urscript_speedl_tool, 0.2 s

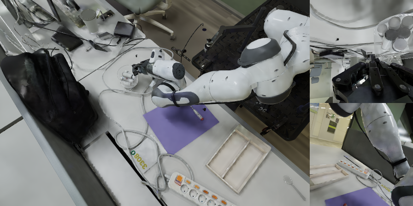R -122 867 672, -63 58 52, -68 -7 -73, 5. Camera 983, -1 89 46, 100 1 0

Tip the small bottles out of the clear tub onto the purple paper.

speedl(in_tool([-0.001, 0.002, 0.002, 0.00, 0.00, 0.00]), a=5)
rq_move(254)
